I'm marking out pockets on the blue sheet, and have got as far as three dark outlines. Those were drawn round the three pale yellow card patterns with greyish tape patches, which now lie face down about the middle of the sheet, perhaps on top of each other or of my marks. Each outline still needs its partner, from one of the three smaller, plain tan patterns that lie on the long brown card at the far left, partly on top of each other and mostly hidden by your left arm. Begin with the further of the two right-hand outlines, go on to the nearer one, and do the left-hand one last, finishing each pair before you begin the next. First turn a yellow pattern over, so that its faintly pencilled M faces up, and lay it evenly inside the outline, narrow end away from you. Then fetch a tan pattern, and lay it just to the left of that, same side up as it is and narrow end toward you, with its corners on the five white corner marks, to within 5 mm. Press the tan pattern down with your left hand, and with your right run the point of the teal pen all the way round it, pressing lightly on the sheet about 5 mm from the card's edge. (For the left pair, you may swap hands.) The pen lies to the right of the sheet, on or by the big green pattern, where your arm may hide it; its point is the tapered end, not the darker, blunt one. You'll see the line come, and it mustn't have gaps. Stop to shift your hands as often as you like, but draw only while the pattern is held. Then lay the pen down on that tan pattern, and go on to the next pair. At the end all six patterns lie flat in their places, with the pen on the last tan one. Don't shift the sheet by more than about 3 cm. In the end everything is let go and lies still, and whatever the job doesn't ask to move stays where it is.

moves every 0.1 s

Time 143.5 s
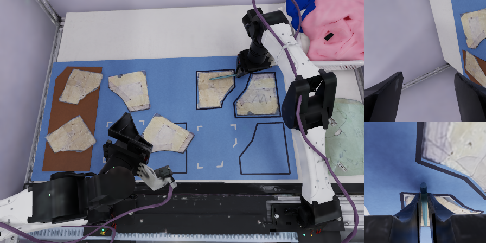C571 R539710363500600498517498401017 L458646300533541585473590466065

R498504500499499500520
R498504501
R498504501
R498501501
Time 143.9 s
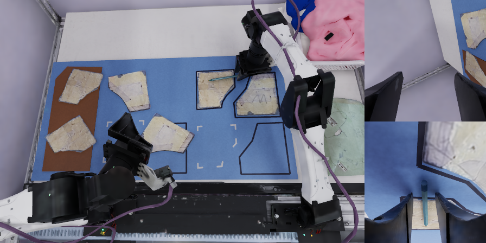C571 R539712364500600497517497401028 L458646300533541585473590466065

R498498500
R498496500
R499497499
R499490498
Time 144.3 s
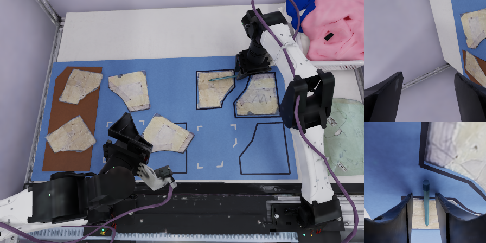C571 R538712364500600498517498401028 L458646300533541585473590466065

R499482498
R498472502505500501500
R498468503508500502500
R493471493509492501540
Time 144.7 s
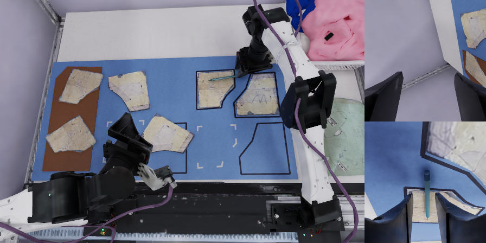C571 R539708364500600498517498401033 L458646300533541585473590466065

R488462490513485501540
R482461488517478501540
R478465488519474500522
R476475488519472500517
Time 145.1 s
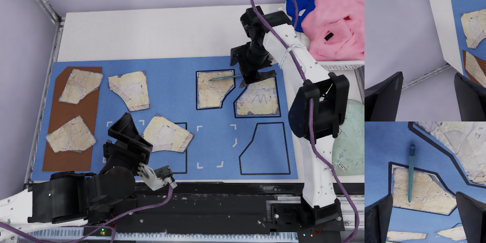C571 R535701357499600506535506406084 L458646300533541585473590466065

R478482489519472499507
R480486491519472499500
R481485491519472499500
R480483492520472500500
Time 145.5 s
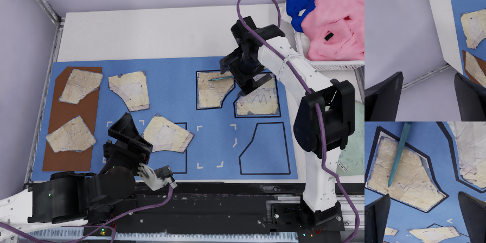C571 R529701349497599515558514420087 L458646300533541585473590466065

R479482492520472500500
R478482491520472500500
R478483491520471500500
R478485490520471500500
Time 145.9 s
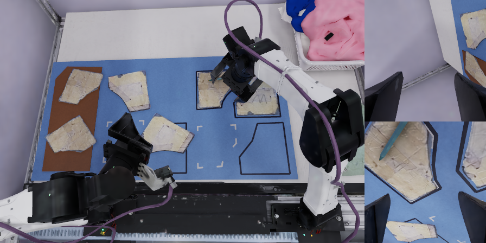C571 R524700342493597525578521441087 L458646300533541585473590466065

R478485490520472500500
R478485490520472500500
R477485490520472501500
R477485490520472501500
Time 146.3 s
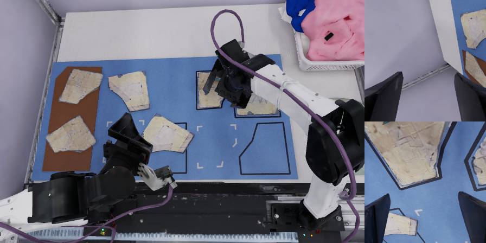C571 R518700335486594532591525467087 L458646300533541585473590466065

R477485489519472501500
R476485489519472501500
R476486488519472502500
R476487487519472502500
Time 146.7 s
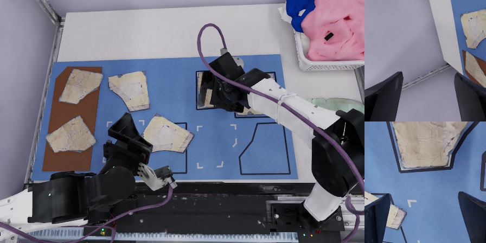C571 R513700328479590538597524495087 L458646300533541585473590466065

R475487487519472503500
R474486487519471503500
R472486487518471504500
R472487486518470504500
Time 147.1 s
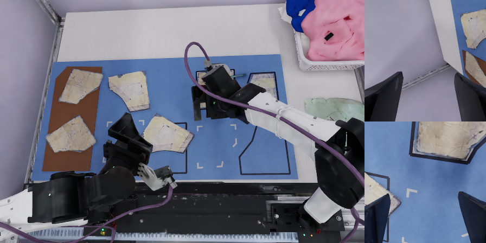C571 R509701322471587541595521523087 L458646300533541585473590466065

R471487485518470505500
R471488483517470505500
R471488483517470505500
R470488483517470505500
